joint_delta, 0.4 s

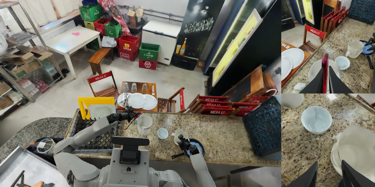R joints 44 -48 -24 118 -20 -30 32, 394 -432 205, 60 31 -74, 58 -80 14, 39. L joints 37 50 -46 -127 63 38 1, 508 -4 476, 46 -81 -36, -87 -49 1, 9. Camera -52 -39 1439, 64 1 -77, 5 -100 3

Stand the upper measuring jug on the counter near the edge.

R440487559441508522496501 L539382461587451457486498
